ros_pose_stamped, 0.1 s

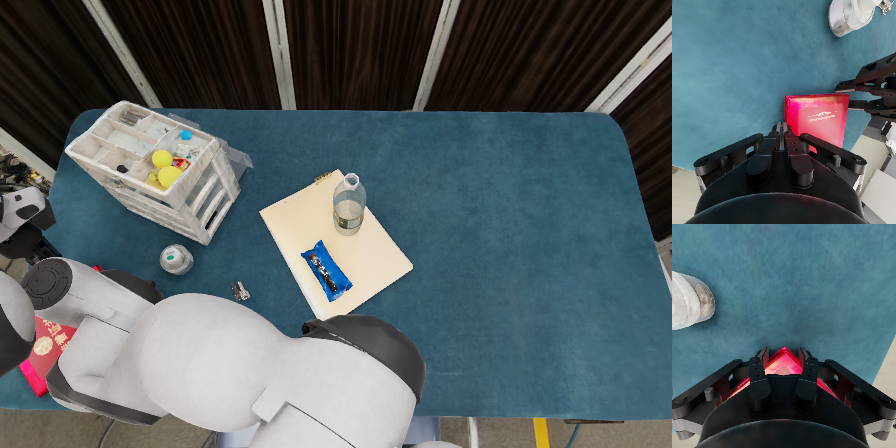R 360 390 18, 1 14 -99, -100 3 0, 48. L 452 530 25, -32 -28 -91, -69 -59 42, 2. Camera 237 -28 856, 35 -1 -93, -2 -100 0
right_pose: {position: {x: 0.3602, y: 0.3901, z: 0.0177}, orientation: {x: -0.694, y: 0.716, z: 0.047, w: 0.051}}
right_gripper: {position: 0.0481}
left_pose: {position: {x: 0.4521, y: 0.5303, z: 0.0250}, orientation: {x: 0.888, y: -0.406, z: -0.089, w: 0.196}}
left_gripper: {position: 0.0016}

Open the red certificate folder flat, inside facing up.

right_pose: {position: {x: 0.3602, y: 0.3901, z: 0.0150}, orientation: {x: -0.696, y: 0.715, z: 0.047, w: 0.048}}
right_gripper: {position: 0.0479}
left_pose: {position: {x: 0.4467, y: 0.5239, z: 0.0254}, orientation: {x: 0.884, y: -0.409, z: -0.094, w: 0.206}}
left_gripper: {position: 0.0000}
